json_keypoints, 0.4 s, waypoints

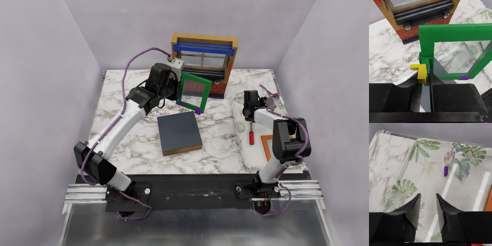R 401 -384 82, 46 -75 -47, -89 -40 -23, 30. L 366 64 296, 73 -45 -52, -48 -87 8, 12. Camera -167 47 949, 50 -1 -87, -2 -100 0
{"right": {"points": [344.9, -294.4, 137.9, 422.8, -374.3, 87.3, 378.4, -394.6, 75.8]}, "left": {"points": [278.7, 117.6, 359.0, 358.1, 49.7, 297.8, 373.4, 77.4, 295.2]}}

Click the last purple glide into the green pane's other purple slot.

{"right": {"points": [357.0, -314.6, 113.9, 411.8, -409.3, 58.6, 363.1, -421.8, 54.7]}, "left": {"points": [278.9, 117.6, 359.1, 361.1, 54.7, 297.6, 370.8, 72.1, 295.9]}}
